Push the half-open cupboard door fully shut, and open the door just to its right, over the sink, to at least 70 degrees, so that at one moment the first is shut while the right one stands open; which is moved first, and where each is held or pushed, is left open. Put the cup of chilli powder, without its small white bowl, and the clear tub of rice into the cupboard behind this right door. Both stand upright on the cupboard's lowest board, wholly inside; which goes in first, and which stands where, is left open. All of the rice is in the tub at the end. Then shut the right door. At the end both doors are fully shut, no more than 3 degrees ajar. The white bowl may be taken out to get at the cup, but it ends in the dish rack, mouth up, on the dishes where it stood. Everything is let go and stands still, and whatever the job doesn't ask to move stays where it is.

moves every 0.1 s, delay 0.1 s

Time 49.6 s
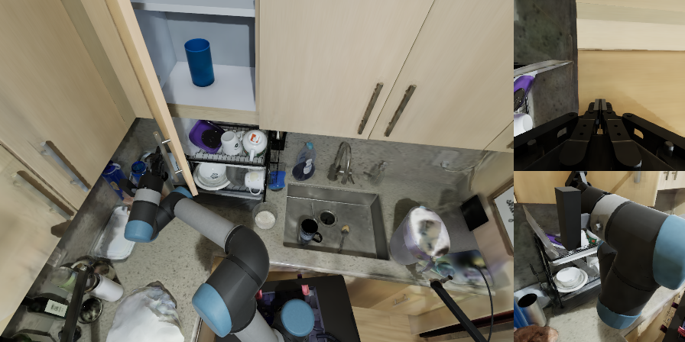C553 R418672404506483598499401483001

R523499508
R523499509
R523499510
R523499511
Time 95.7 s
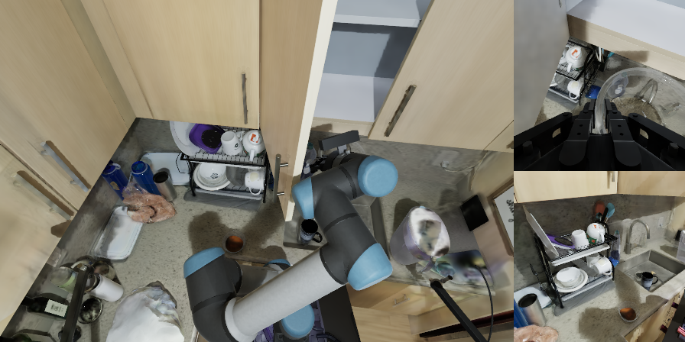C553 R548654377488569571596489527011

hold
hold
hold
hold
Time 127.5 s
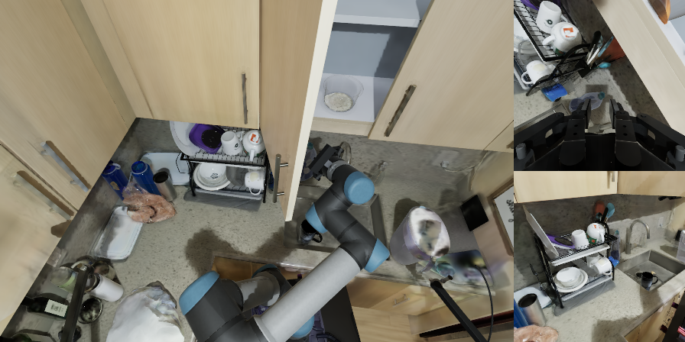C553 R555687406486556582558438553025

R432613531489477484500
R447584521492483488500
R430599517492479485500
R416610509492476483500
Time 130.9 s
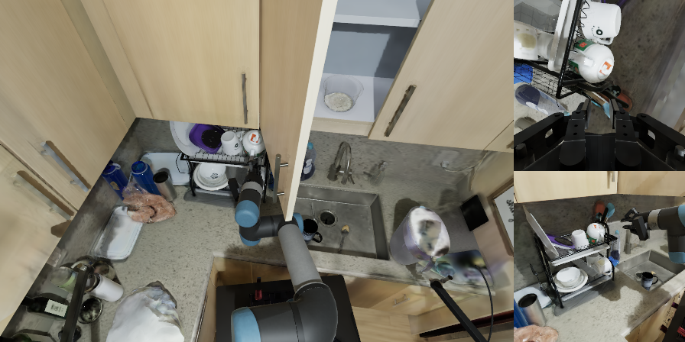C553 R501708418514526596473408529025

R500391444543519508500
R504408439539518512500
R506427440533515514500
R507446447527512514500
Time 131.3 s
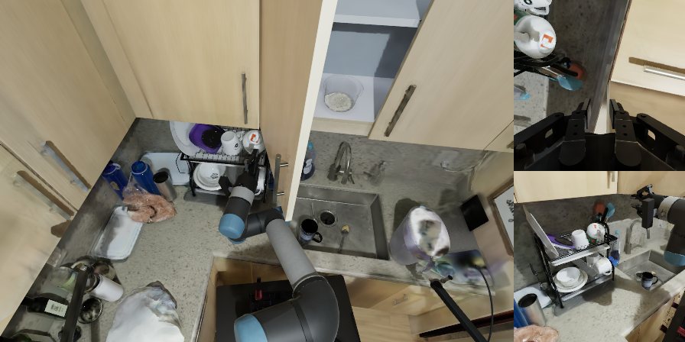C553 R501681406528492596480402498025

R507463459519509512500
R505477473513505508500
R503486484507503505500
R502492492504502503500
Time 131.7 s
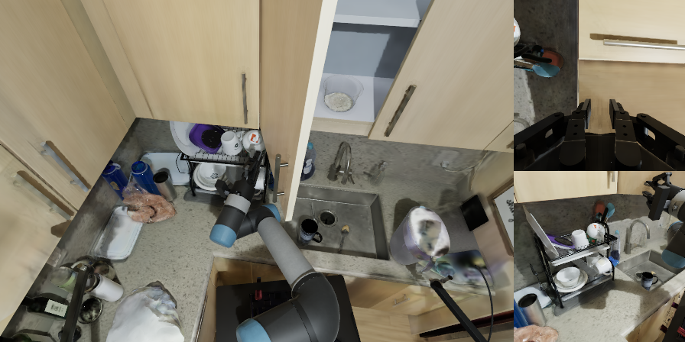C553 R502672396538479590489402482025

R501495496
R500496499
R500497500
R500497500
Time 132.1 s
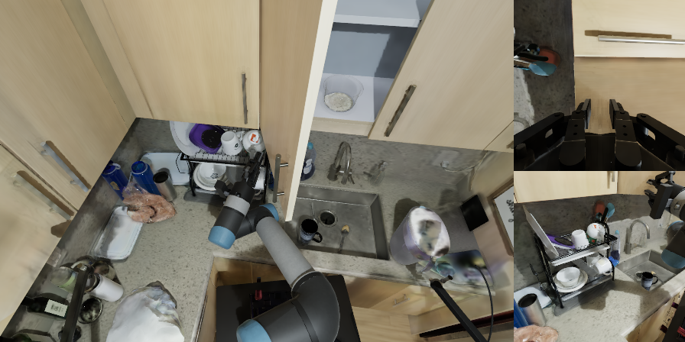C553 R503671394539478589491402480025

R500498500
hold
hold
hold
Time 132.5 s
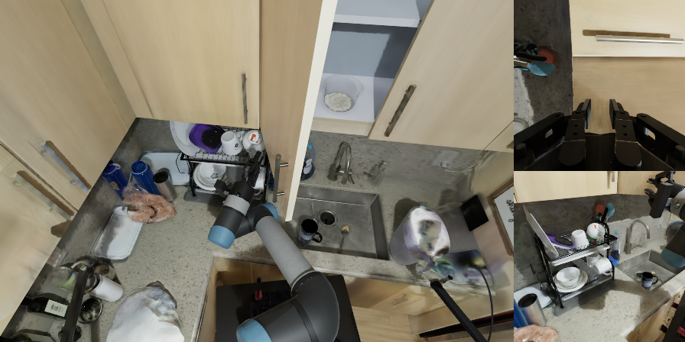C553 R503670394539478589491403480025

hold
R506500500500499500475
R512500501500499500475
R518501501500499500475
R522501501
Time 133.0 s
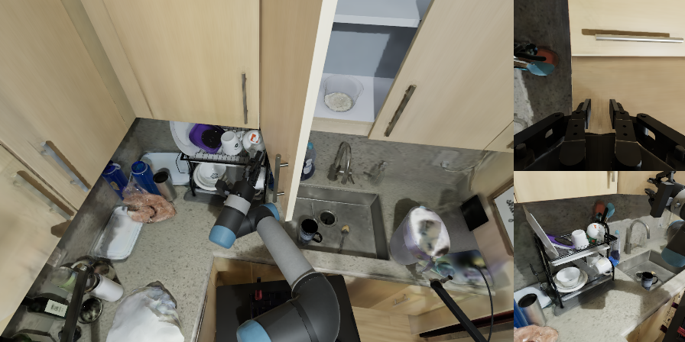C553 R504670394539478589491403479021

R524502501500499500483
R525502501
R525502501
R523502500499499500500
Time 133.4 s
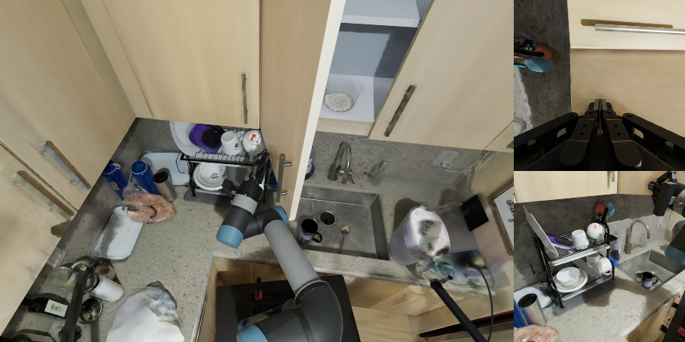C553 R509669395538477590492403479001

R523502502
R523502503
R523503505499499500499
R524503506
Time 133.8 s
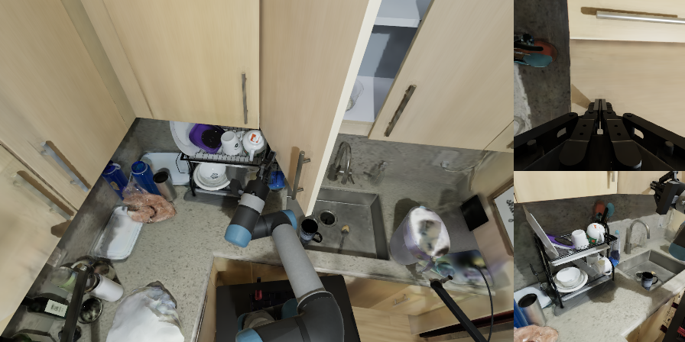C553 R514669396537478590492403479001

R525503507
R525503507500499500499
R525503507
R523502507
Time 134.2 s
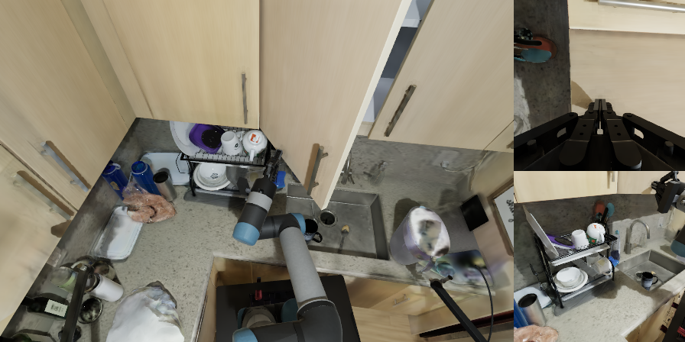C553 R520669397537478590492403479001

R522502508
R522502510499499500499
R522503511
R522503512
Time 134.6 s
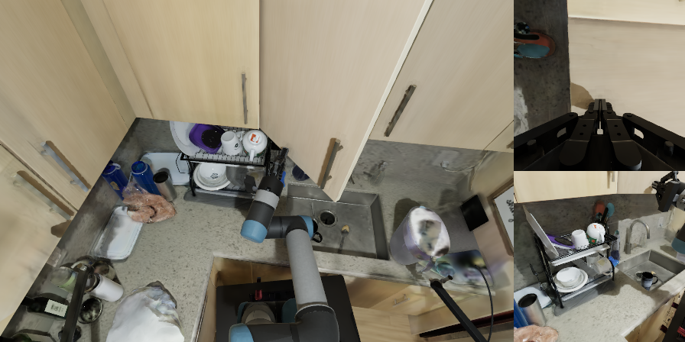C553 R525669400536477591492403479001

R522503513500499500499
R522503513
R522503513
R521503513500499500499
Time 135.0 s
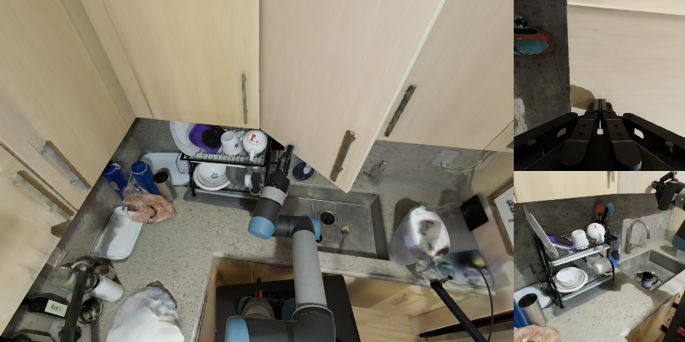C553 R530669403535477591492403479001

R520503514
R519503516
R518502517499499500499
R518502518
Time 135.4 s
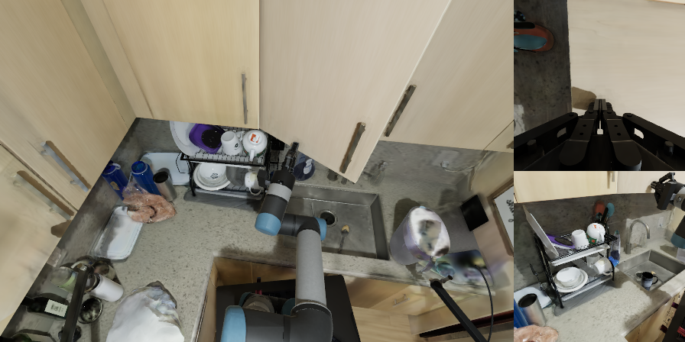C553 R534670406534477591492403479001

R518501519
R518501520500499500499
R518501519
R517501519
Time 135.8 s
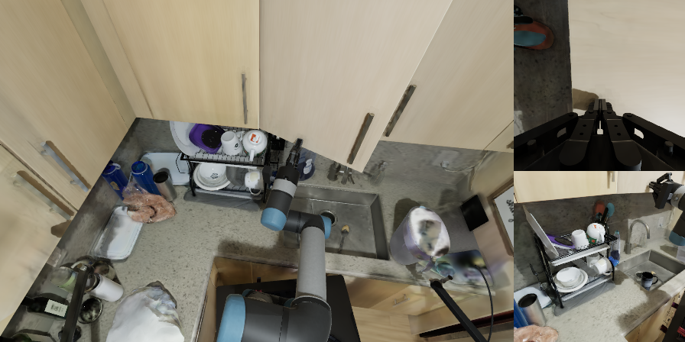C553 R538670411533478592492403479001

R514501515
R512500514500499500499
R510500514
R509500514
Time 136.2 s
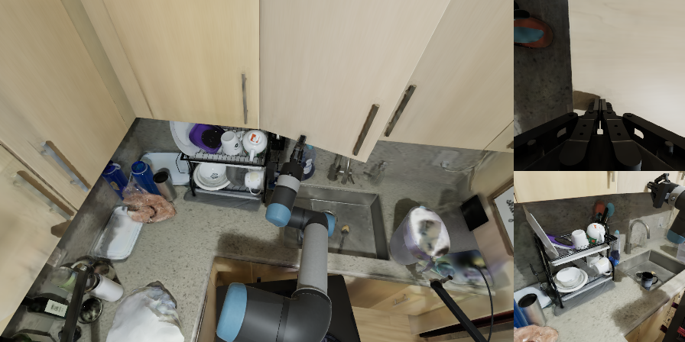C553 R541670415533477592492403479001

R508500513
R508500513
R507500512
R507500511500499500499
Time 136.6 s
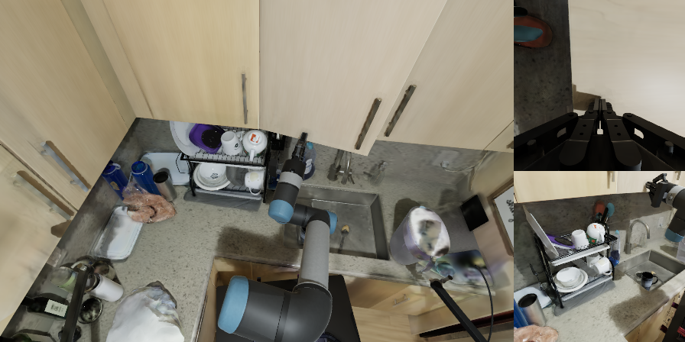C553 R543670418532477592492403479001

R506500510
R506500509
R505500508
R505500507
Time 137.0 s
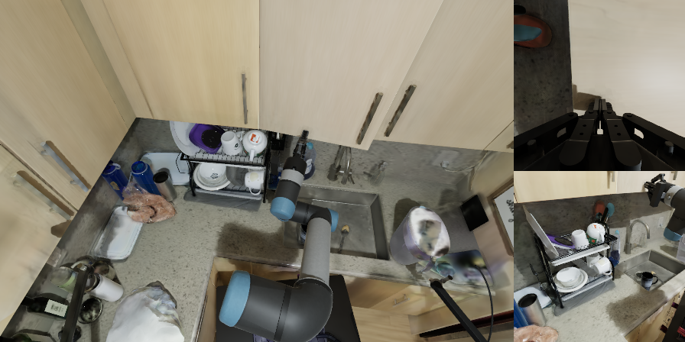C553 R544670420532478592492403479001

R505500506
R504500505
R504500505
R504500505
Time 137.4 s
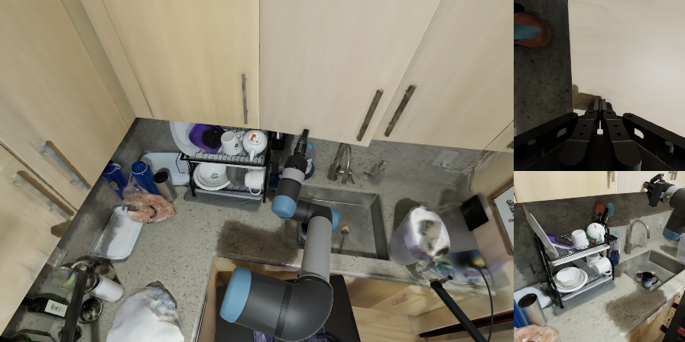C553 R544670422531478592492403479001

R504500505
R504500504
R504500504
R503500504
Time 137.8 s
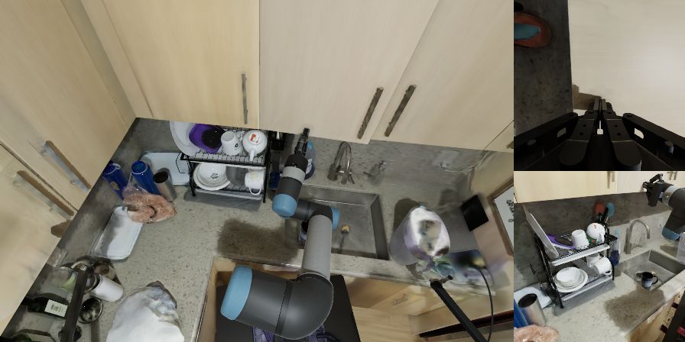C553 R545670423531478592492403479001

R503500504
R503500504
R503500504
R503500504
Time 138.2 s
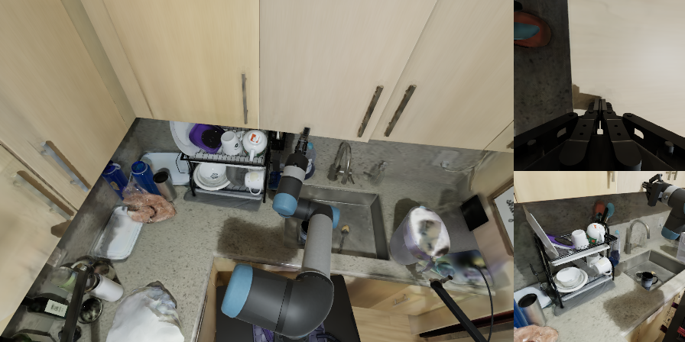C553 R545670424531478592492403479001

R503500504
R503500503
R503500502
R503500501
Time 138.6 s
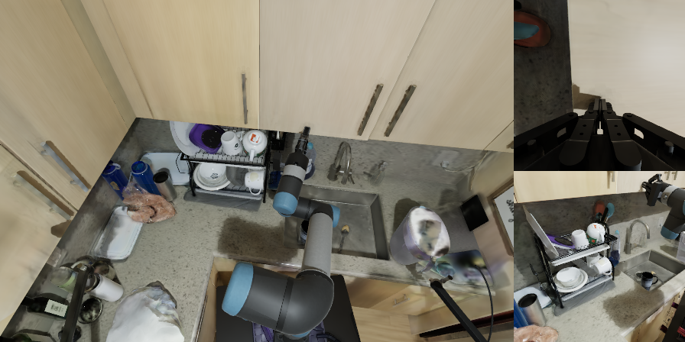C553 R545670425531478592492403479001

R502500501
R502501500
hold
hold
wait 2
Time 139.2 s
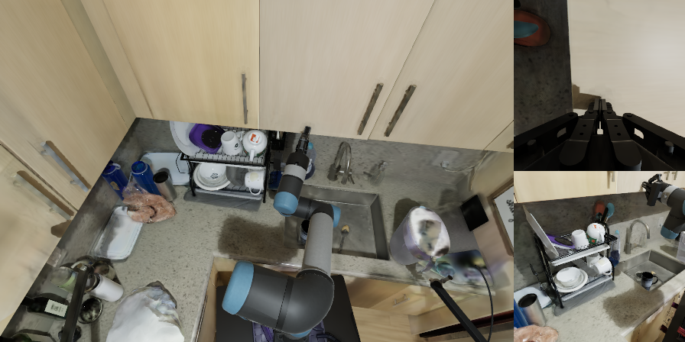C553 R546670425531477592492403479001

R502499491499502501499
R508496469499508501499
R516494440497516502499
R522495413496523502499
R524498399495527502499
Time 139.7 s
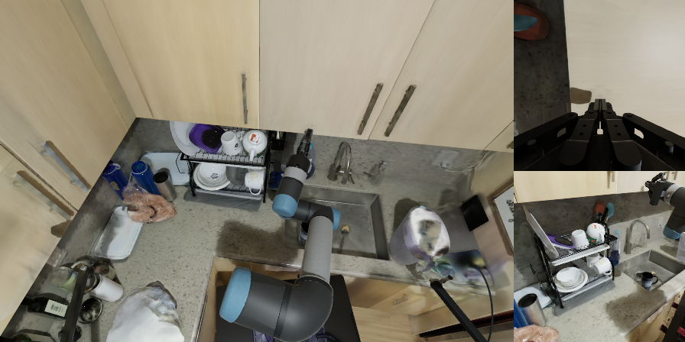C553 R548669419537478590492402480001

R521502408496524502499
R514503433497518502499
R508504457498511501499
R503503477498506501499
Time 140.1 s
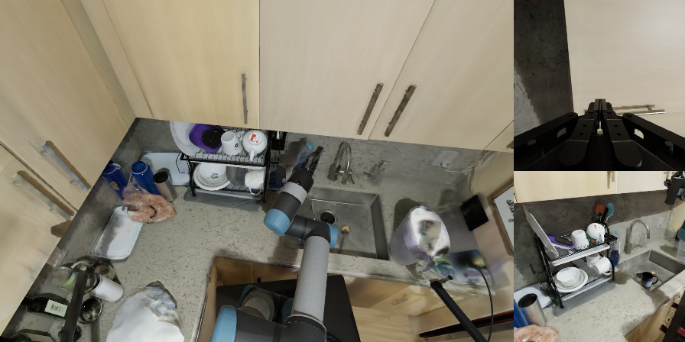C553 R554668398554482582490402484001

R501503489
R500502495
R499502497
R499502499
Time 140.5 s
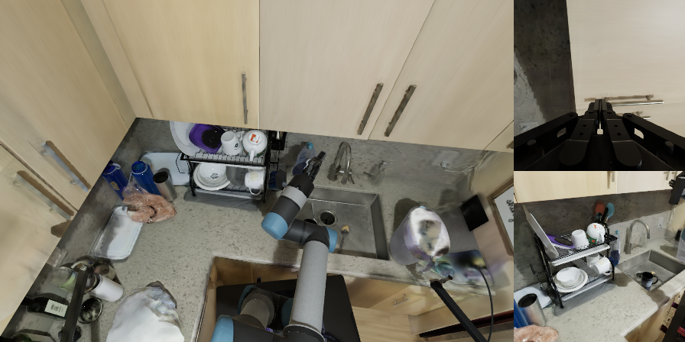C553 R555668394557483580490402486001

hold
hold
hold
hold
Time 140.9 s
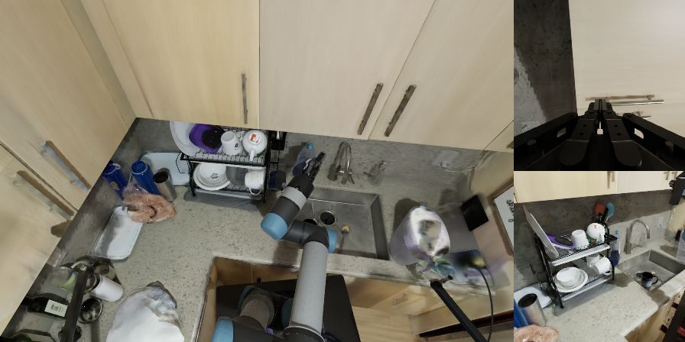C553 R555669394558483580490401486001

hold
R500499500501500500540
R500499500501500500540
R500499500501500500540
R500500500500500500540
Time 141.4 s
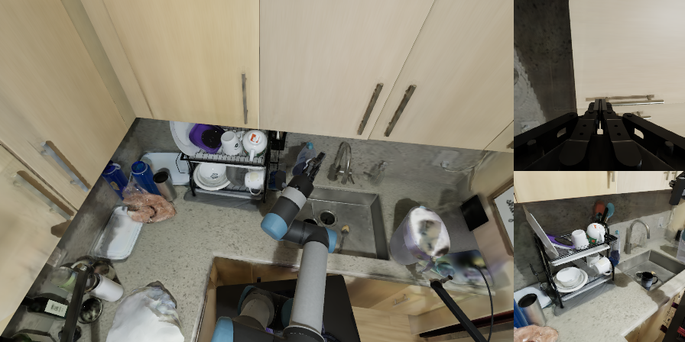C553 R555669394558483580490401486005

R500500500500500500540
R500500500500500500540
R500500500500500500540
R500500500500500500540
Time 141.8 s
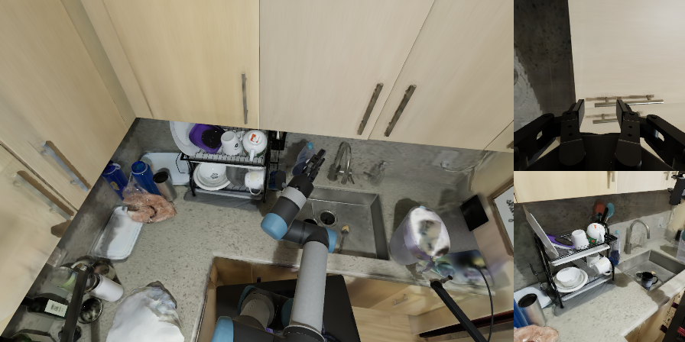C553 R555669394558483580490401486043

R500500500500500500540
R500500500500500500529
R500500500500500500515
R500500500500500500506
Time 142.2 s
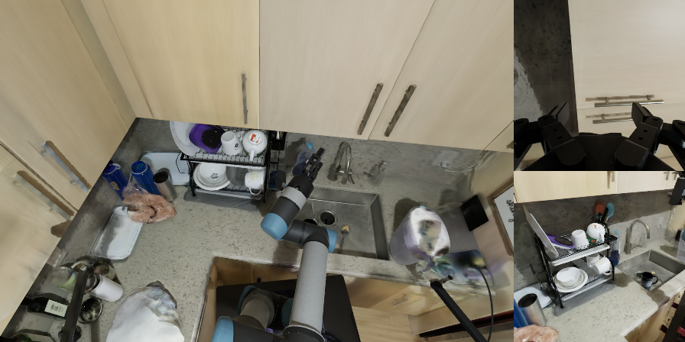C553 R555669394558483580490401486081

hold
hold
hold
hold
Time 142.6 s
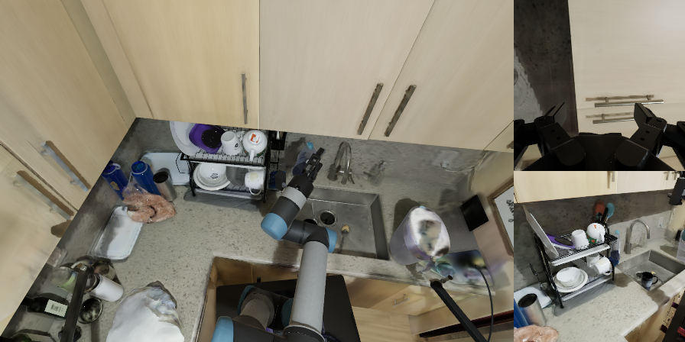C553 R555669394558483580490401486085

hold
hold
hold
hold
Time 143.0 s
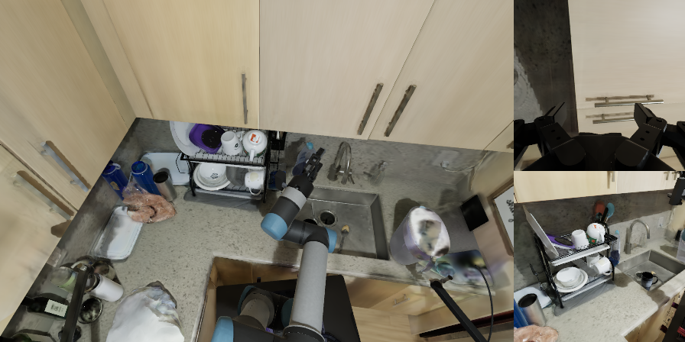C553 R555669394558483580490401486085

hold
hold
hold
hold
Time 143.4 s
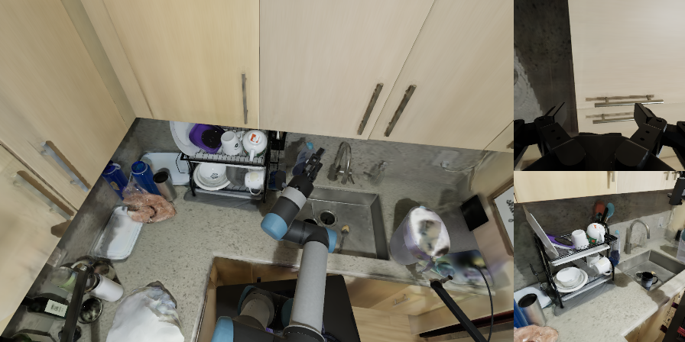C553 R555669394558483580490401486085

hold
hold
hold
hold
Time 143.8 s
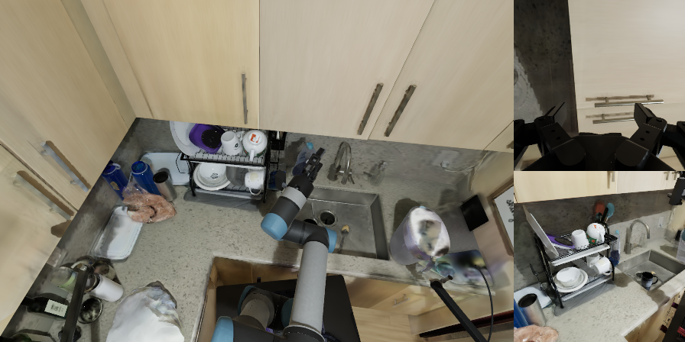C553 R555669394558483580490401486085

done
